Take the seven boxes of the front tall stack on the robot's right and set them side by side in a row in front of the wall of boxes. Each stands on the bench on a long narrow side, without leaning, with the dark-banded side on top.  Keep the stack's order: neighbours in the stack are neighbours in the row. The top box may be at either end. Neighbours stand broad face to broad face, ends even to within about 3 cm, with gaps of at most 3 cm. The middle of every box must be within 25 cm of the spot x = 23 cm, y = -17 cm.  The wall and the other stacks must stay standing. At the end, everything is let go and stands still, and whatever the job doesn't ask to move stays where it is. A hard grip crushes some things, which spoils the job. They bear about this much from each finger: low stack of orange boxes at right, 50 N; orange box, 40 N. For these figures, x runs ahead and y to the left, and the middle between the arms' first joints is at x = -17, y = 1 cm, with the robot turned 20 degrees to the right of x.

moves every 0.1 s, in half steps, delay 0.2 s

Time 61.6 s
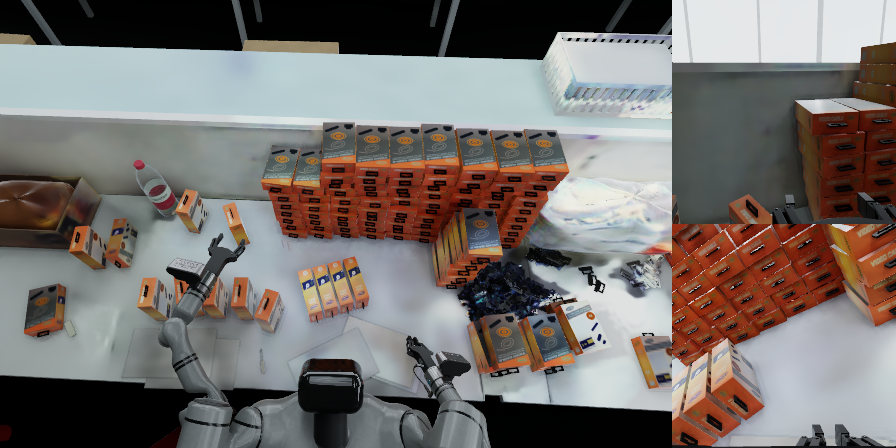C560 R564817322477556580585551489015e585737214 L420766389527526593596500472066e424757268

R595484414496542533500
R598478420500544535500
R602476421504544534500
R605478427508544535500
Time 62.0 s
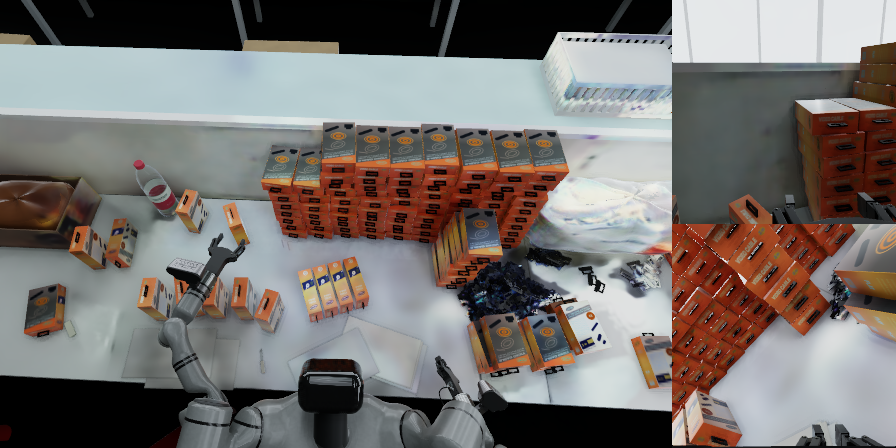C560 R584813305487554583562570464015e576731204 L420766389527526593596500472066e424757268

R606476435512542534500
R613474450518542535500
R617474463525542536500e522538535
R612478489526536532500e531548551
